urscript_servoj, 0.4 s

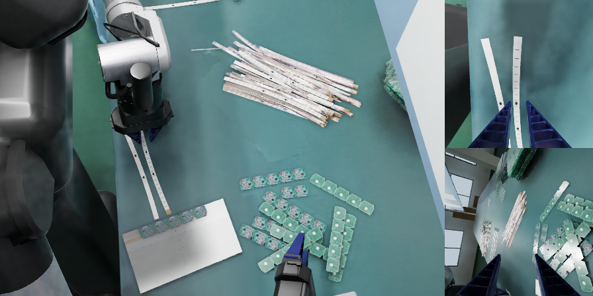R joints -18 -37 -11 -74 -104 81 -106, 411 -217 174, 41 85 -34, 17 -43 -89, 45. L joints -29 41 -65 -129 37 93 -94, 141 97 29, -7 -1 -100, 98 20 -7, 21. Camera 238 -471 1138, 5 43 -90, 99 -12 0
servoj([-0.3096, -0.6479, -0.1883, -1.2876, -1.8083, 1.4136, -1.8475]) # right
rq_move(144) # right
servoj([-0.5018, 0.7184, -1.1272, -2.2573, 0.6533, 1.6297, -1.6378]) # left
rq_move(202) # left

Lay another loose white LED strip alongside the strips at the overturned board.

rq_move(141) # right
servoj([-0.5933, 0.8062, -0.9171, -2.0964, 0.8240, 1.5773, -1.6472]) # left
rq_move(180) # left
